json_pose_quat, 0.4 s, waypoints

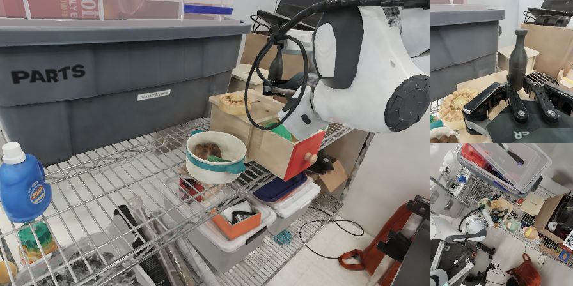R 712 -142 153, 85 -44 -28, -46 -89 -1, 27. Camera 357 382 353, 61 -60 -51, -65 -75 10
{"arm": {"position": [0.712, -0.142, 0.153], "rotation": [0.138, 0.778, -0.192, 0.582], "gripper": 0.027}}

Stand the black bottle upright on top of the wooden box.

{"arm": {"position": [0.713, -0.143, 0.137], "rotation": [0.144, 0.764, -0.185, 0.602], "gripper": 0.000}}
